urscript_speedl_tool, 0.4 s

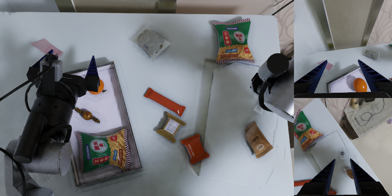R 306 836 246, 19 95 25, 80 0 -60, 50. L -187 806 348, 14 28 95, 99 3 -15, 103. Camera 913, 0 96 28, 100 0 0

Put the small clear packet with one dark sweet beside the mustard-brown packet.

speedl(in_tool([-0.016, -0.002, 0.089, 0.07, 0.00, -0.25]), a=5) # right
rq_move(135) # right
speedl(in_tool([0.000, 0.000, 0.000, 0.00, 0.00, 0.00]), a=5) # left
rq_move(0) # left
